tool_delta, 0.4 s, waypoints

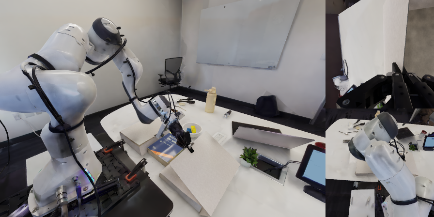R 131 483 497, 50 47 -73, -28 88 38, 3. Camera 644, -1 44 90, 100 2 0

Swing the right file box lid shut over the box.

R495550474523497503497
